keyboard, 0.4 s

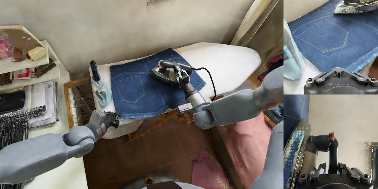R 161 781 531, -37 3 93, -6 -100 0, 28. L -99 868 317, 38 70 60, 84 0 -54, 0. Camera 891, 0 90 43, 100 0 0

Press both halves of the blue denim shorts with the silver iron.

R> a3 f5 l1 x28 L> d2 f4 w4
